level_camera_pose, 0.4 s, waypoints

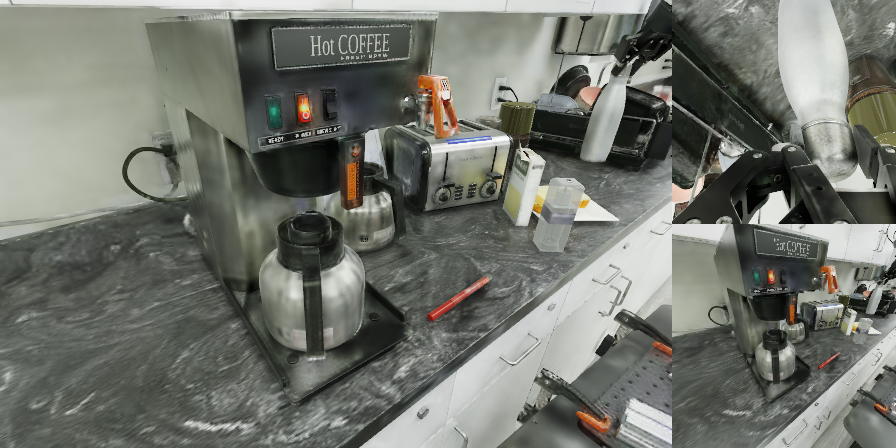R 752 108 999, -7 87 49, -99 -1 -13, 41. Camera 428, -1 48 88, 100 2 0
R688527500493587549401499487041

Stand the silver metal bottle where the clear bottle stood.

R688524498495587548401500489001
